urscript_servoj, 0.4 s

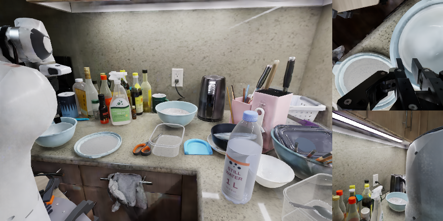R joints 35 -8 22 -149 1 140 68, 242 349 130, 2 -4 -100, 20 98 -4, 19. Camera -10 -354 400, 76 54 -36, 58 -81 0
servoj([0.6025, -0.1391, 0.3832, -2.6013, 0.0257, 2.4470, 1.1895])
rq_move(201)

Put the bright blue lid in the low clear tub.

servoj([0.5397, -0.2809, 0.2630, -2.6349, 0.0988, 2.3449, 1.0636])
rq_move(203)
